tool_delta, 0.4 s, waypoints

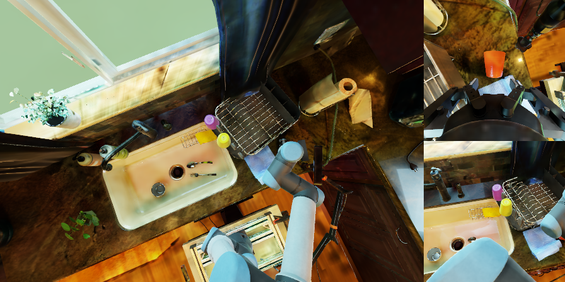R 369 927 65, 27 96 4, 13 0 -99, 78. Camera 1032, 0 99 14, 100 0 0

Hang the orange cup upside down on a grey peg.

R503501572499501501501
